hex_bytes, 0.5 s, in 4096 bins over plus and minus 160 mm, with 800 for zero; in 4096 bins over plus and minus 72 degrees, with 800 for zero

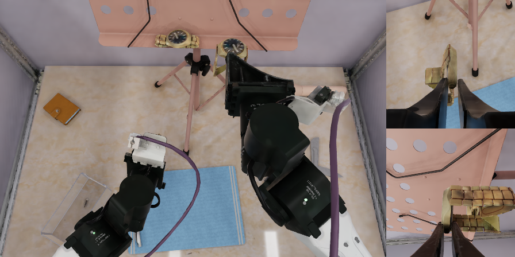R 70 419 297, 6 7 100, 2 100 -7, 11. L -91 649 211, 18 32 93, 97 9 -22, 11. Camera 929, 0 92 38, 100 1 0

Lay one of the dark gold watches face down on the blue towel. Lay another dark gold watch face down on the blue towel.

8067FE8037FC801802FFF437D488E075B78ADC4FFF
